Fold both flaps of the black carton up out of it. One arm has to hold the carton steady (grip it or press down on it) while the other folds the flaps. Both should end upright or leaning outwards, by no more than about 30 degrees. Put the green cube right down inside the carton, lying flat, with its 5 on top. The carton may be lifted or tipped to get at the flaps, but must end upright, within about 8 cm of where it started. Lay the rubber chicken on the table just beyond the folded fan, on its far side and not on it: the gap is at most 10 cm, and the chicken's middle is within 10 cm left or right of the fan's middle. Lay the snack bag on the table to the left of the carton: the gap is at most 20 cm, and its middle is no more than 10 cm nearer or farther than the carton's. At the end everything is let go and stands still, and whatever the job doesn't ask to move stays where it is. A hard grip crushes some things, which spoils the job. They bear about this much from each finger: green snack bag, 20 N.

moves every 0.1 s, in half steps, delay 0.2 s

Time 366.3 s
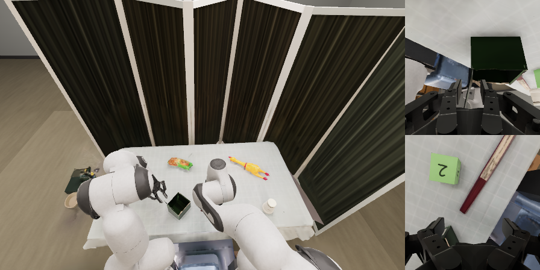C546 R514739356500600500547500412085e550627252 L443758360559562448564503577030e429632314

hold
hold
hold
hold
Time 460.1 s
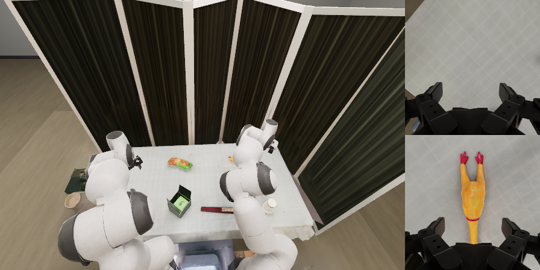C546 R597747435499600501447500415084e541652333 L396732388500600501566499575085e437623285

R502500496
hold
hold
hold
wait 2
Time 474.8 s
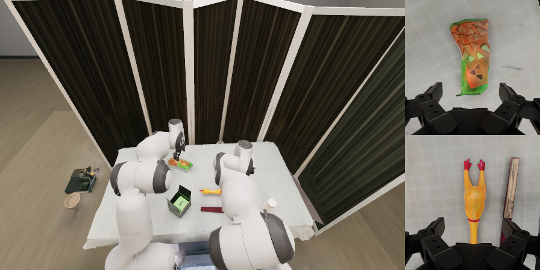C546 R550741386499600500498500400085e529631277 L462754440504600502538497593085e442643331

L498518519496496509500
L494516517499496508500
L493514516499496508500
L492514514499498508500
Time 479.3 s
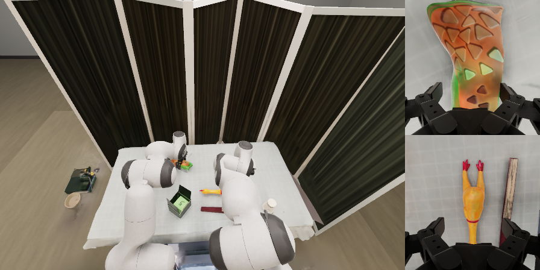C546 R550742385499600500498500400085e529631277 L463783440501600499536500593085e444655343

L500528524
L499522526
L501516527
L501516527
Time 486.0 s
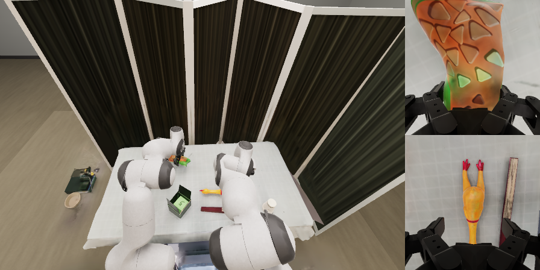C546 R550742385499600500498500400085e529631277 L458772439501600499536501593072e443650338

L446484412
L456488427
L453488424
L450488420
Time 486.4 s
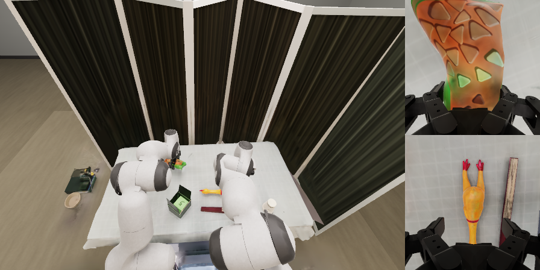C546 R550742385499600500498500400085e529631277 L451771430501600498536501593072e441644333

L446488412
L458490428
L456490423
L455492420
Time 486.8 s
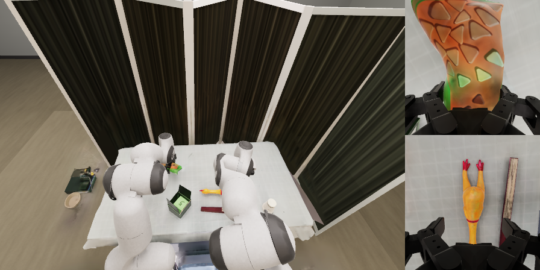C546 R550742385499600500498500400085e529631277 L444770421501600498537501593072e439639327

L450494412
L461494427
L460494423
L460494418
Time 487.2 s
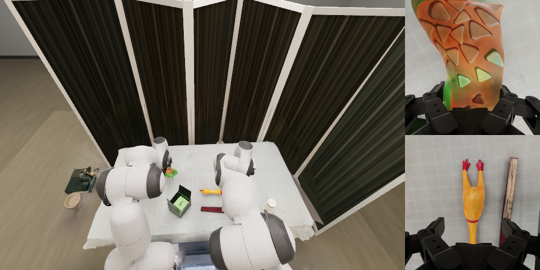C546 R550742385499600500498500400085e529631277 L437770412501600498537501593072e437635321

L456496408
L464496424
L464498420
L463500417505500502500
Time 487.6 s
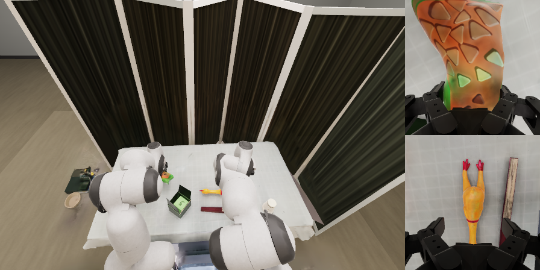C546 R550742385499600500498500400085e529631277 L430770401501600498537502593072e436631314

L459502407505500502500
L468500424
L468502420
L468502415
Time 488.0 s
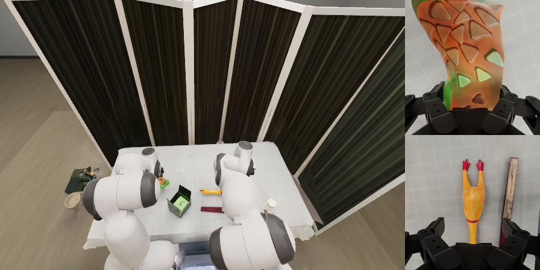C546 R550742385499600500498500400085e529631277 L425772391501600498537502593072e436629309

L465506407
L473502424
L472502421
L469502418506500501500
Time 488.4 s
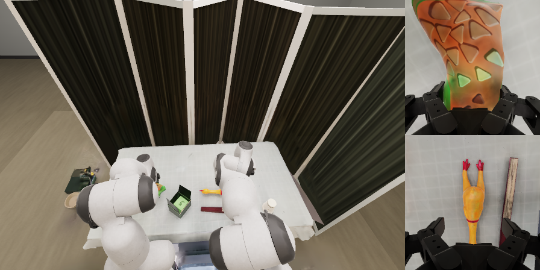C546 R550742385499600500498500400085e529631277 L421773382501600498537502593072e435627304

L465506407506500501500
L475502425
L480516434
L486526448506500501500
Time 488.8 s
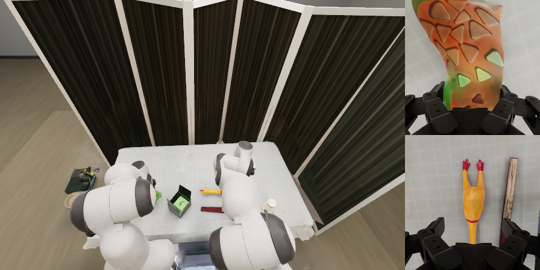C546 R550742385499600500498500400085e529631277 L416775372501600498537502593072e435626300

L488536453
L490534460
L493538473
L495540482
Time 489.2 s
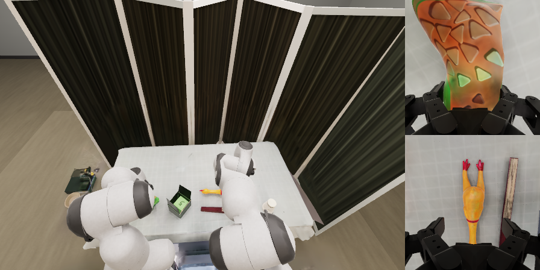C546 R550742385499600500498500400085e529631277 L413778364501600499537500593072e434626298

L496540489
L497540492
L499538493
L498534495
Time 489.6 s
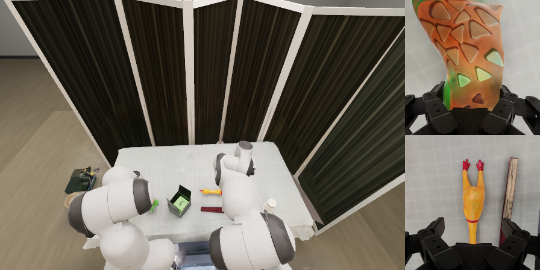C546 R550742385499600500498500400085e529631277 L413781363501600500537500593072e433626301

L499532497
L501530498
L500524500
L502518501
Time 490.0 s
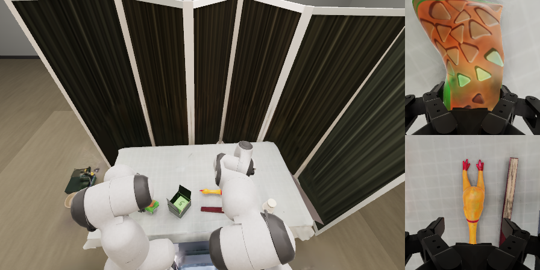C546 R550742385499600500498500400085e529631277 L412785362501600500536500593072e432628305

L501514503
L500510504
L500510504
L500510504
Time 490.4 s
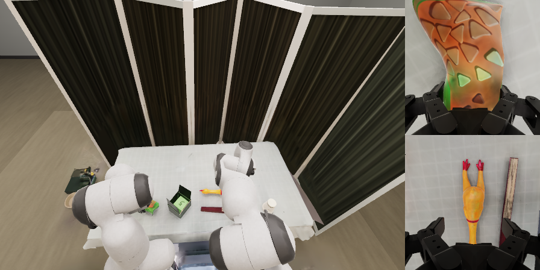C546 R550742385499600500498500400085e529631277 L412786362501600500536500593072e432628307

L501510503
L500508500
L500506500
hold
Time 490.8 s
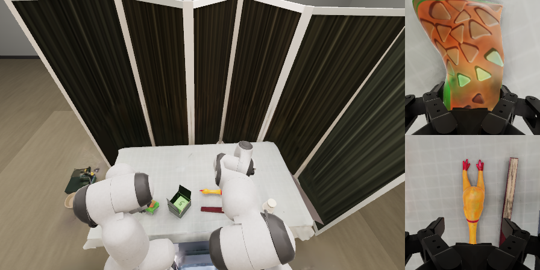C546 R550742385499600500498500400085e529631277 L412787362501600501537499593072e432629308

hold
hold
hold
hold
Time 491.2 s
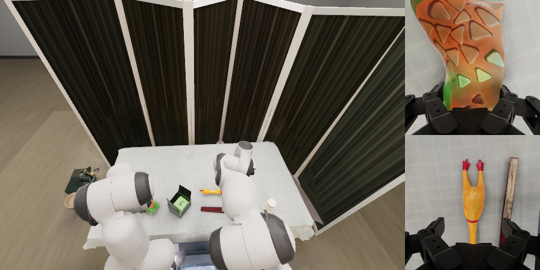C546 R550742385499600500498500400085e529631277 L412788363501600501537499593072e431629309

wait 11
L501498498500500500513
L501498498500500500513
L501498498500500500512
hold
hold
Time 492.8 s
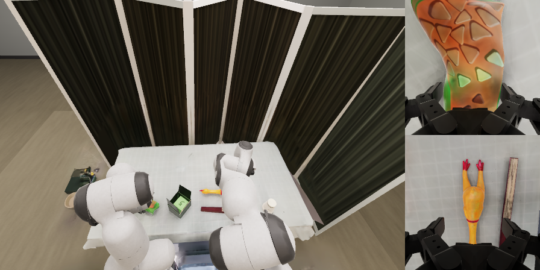C546 R550742385499600500498500400085e529631277 L412788363501600501537499593084e431629308

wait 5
L501466498
L501436498
L499406497
L498386499
L490372498
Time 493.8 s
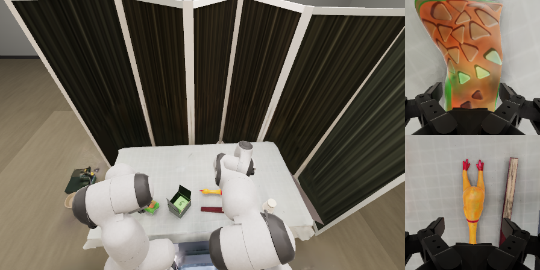C546 R550742385499600500498500400085e529631277 L413783363502600500537500593085e433627302

L482368496
L471366496
L461364498
L453364501499498506500
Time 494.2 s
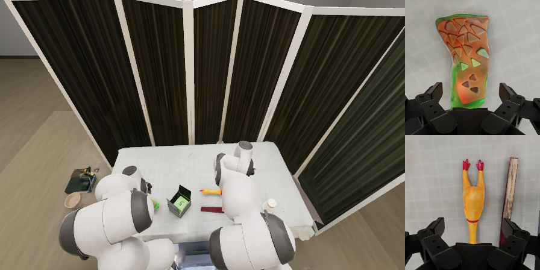C546 R550742385499600500498500400085e529631277 L412767364503600500538499593085e437623286

L450366504499498506500
L460408502499498506500
L471448500
L480486495
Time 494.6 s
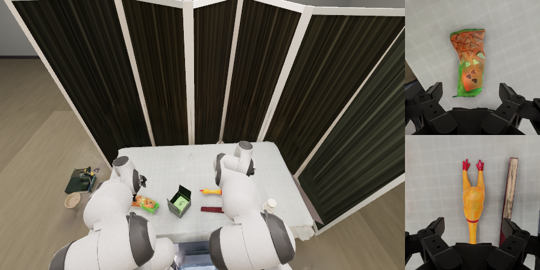C546 R550742385499600500498500400085e529631277 L407744365502600502536497593085e441623268

L485504493494502504500
L485508495494502504500
L485508495496502505500
L486508498
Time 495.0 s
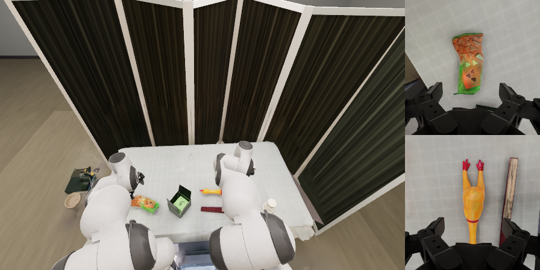C546 R550742385499600500498500400085e529631277 L406741365502600502536497593085e443624265

L491506500
L497506503
L501504507
L503502508
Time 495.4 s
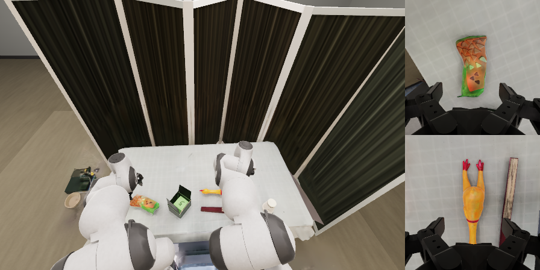C546 R550742385499600500498500400085e529631277 L404742363500600501537499593085e442624265

L502500510
L501498507
L500498504
hold
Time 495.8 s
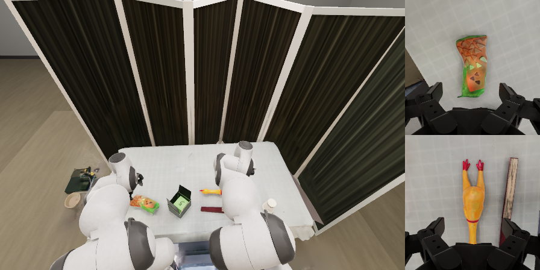C546 R550742385499600500498500400085e529631277 L405742364500600500537500593085e442624266

hold
hold
hold
hold
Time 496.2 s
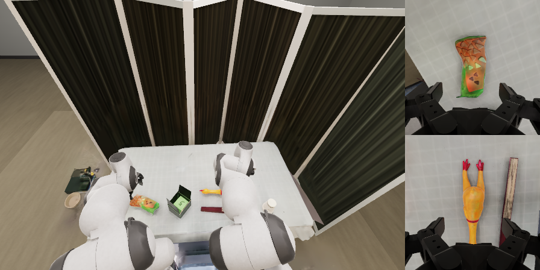C546 R550742385499600500498500400085e529631277 L404742364500600500537499593085e442623266

hold
hold
hold
hold
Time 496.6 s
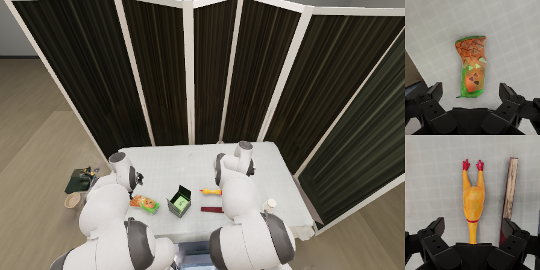C546 R550742385499600500498500400085e529631277 L404742365500600501537499593085e442623266

hold
hold
hold
hold
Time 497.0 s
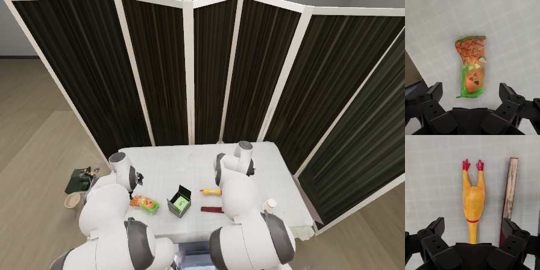C546 R550742385499600500498500400085e529631277 L404742365500600501537499593085e442623266

hold
hold
hold
hold
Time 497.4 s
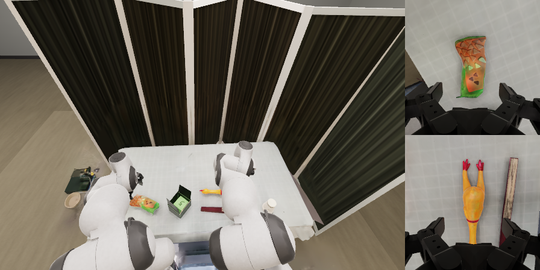C546 R550742385499600500498500400085e529631277 L404742365500600501537499593085e442623266

done
